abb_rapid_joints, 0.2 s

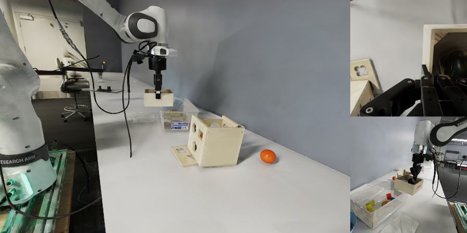R joints -2 -13 12 -132 1 122 28, 475 81 190, 3 -2 -100, 31 95 -1, 6. Camera 205 -636 344, 43 85 -31, 90 -44 5
MoveAbsJ [-2.5,-12.7,12.3,-132.3,1.1,121.7,27.6], vmax, fine, tool0;
g_MoveTo 5.6;

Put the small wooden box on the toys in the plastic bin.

MoveAbsJ [-1.2,4.2,14.4,-113.3,-1.6,118.0,31.1], vmax, fine, tool0;
g_MoveTo 0.4;
